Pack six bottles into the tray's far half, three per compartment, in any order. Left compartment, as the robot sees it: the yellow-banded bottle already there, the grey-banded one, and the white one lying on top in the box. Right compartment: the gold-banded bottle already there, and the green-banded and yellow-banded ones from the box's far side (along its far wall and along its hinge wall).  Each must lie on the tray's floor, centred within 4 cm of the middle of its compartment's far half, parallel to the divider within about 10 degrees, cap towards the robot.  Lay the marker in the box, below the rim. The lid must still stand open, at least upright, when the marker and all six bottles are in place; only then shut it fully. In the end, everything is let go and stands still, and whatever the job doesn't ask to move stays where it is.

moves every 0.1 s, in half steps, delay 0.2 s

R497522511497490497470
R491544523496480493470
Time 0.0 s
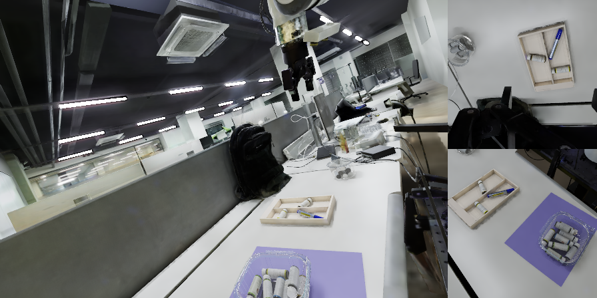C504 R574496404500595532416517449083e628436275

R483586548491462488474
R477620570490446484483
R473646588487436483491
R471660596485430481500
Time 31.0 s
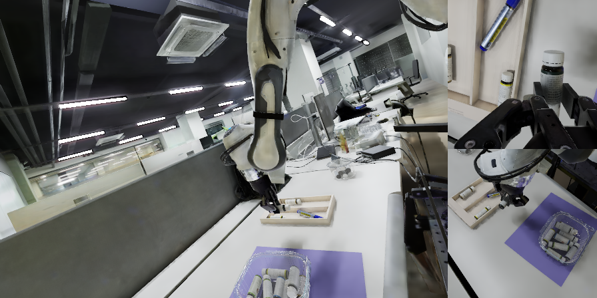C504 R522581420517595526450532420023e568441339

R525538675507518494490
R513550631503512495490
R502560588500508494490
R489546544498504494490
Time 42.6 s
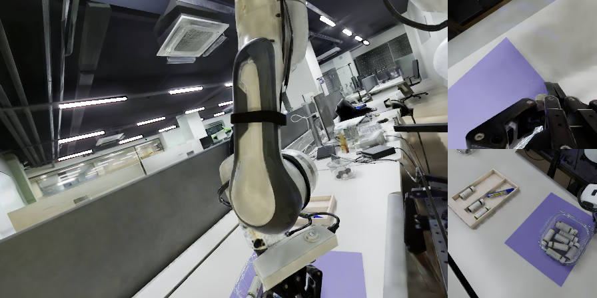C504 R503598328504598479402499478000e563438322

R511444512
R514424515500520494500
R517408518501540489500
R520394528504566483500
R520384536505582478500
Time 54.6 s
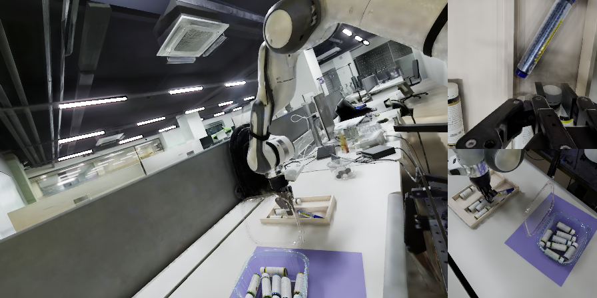C504 R536602439502600497437498422021e569456362

R493506512507500504514
R495504512507500502507
R496506509507500502507
R496506509507498502500
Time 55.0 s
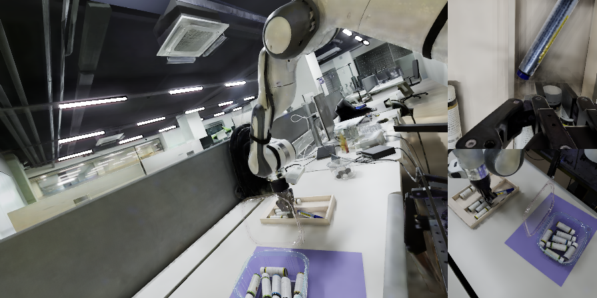C504 R536604440501600497437499422024e568458364

R497506505
R499504502
hold
hold
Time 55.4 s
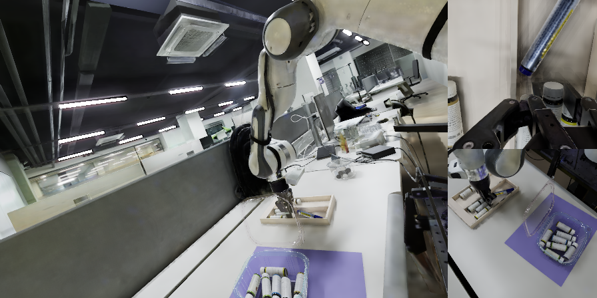C504 R535605441500600500437500422027e568459364

R503498497
R503498495
R504470493
R506440490
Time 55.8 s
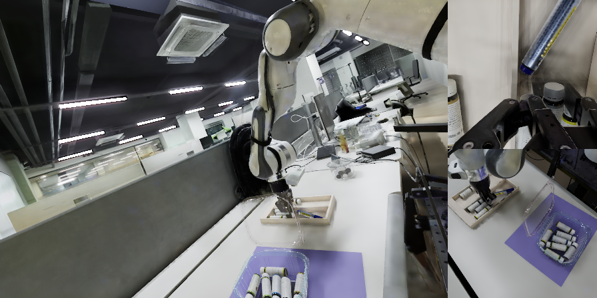C504 R535605441500600500437500422027e568459364

R500398477500506500500
R497362464500510500500
R479336429501526502472
R463324396501540502472
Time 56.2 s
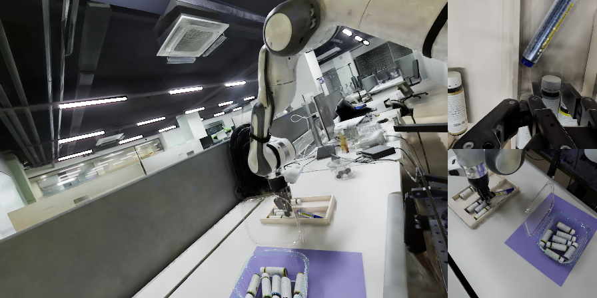C504 R534600442498600502437501422027e569455361

R452324370501550504475
R448328356501554504484
R452334353501556504493
R455340357502558506500
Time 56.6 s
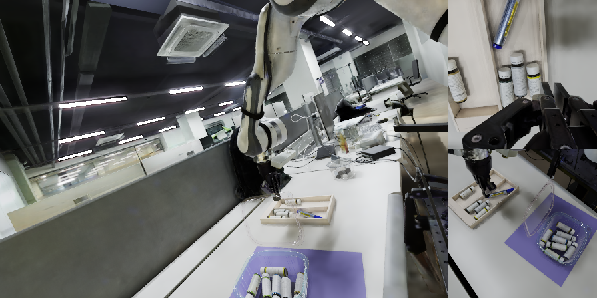C504 R525577433494600506425499434003e574442347

R454350353502560508500
R451360352502562508500
R442386341500562508500
R434408335501562510500
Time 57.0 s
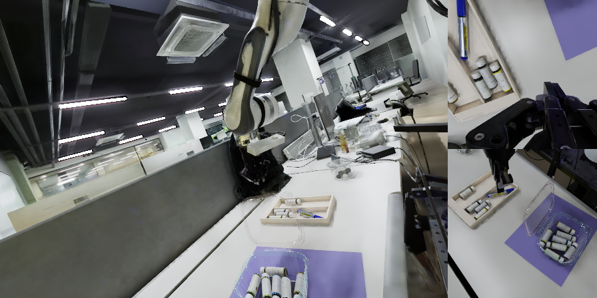C504 R513555415490599511410495457000e584431330

R428460333501560510500
R425504338501560510500
R430566359501560510500
R432610383504562514500
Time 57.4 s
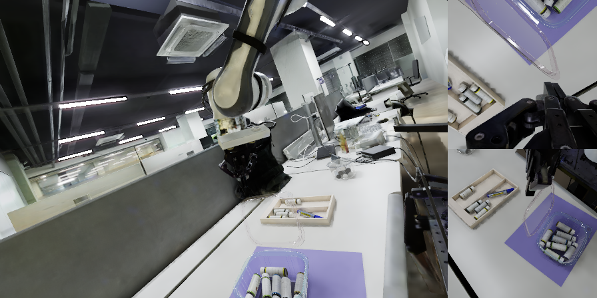C504 R499542392486598515402488484000e592427318

R442648412502562516500
R446670434502560516500
R463634462499544513500
R464638472499542513500
